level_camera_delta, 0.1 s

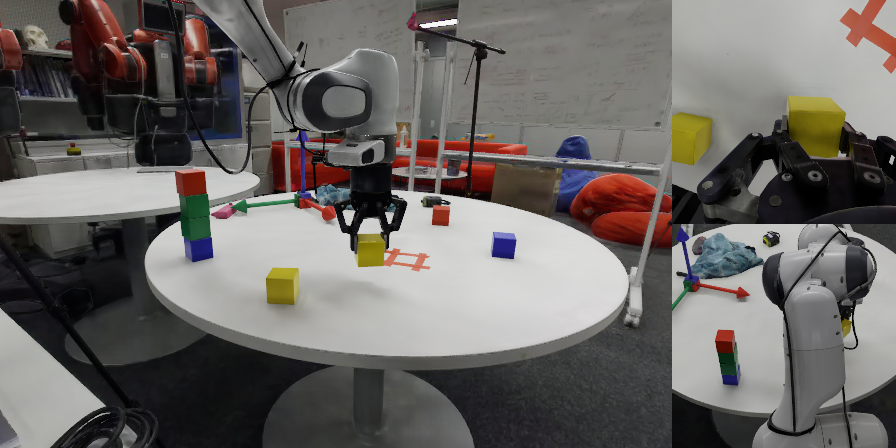R 65 248 681, 1 100 3, 99 -1 11, 50. Camera 324, 0 28 96, 100 -1 0

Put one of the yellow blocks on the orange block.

R445453511497490501460
